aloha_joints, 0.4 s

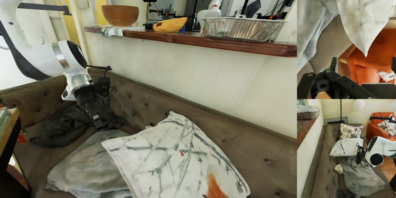R joints 30 28 -19 -143 -71 132 -102, 394 -98 315, 6 -81 -58, 2 -58 81, 87. Camera 378 -449 660, 45 70 -55, 85 -52 3
[0.531, 0.490, -0.329, -2.488, -1.234, 2.312, -1.781, 1.00]

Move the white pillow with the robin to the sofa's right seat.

[0.550, 0.416, -0.293, -2.508, -1.129, 2.255, -1.865, 1.00]
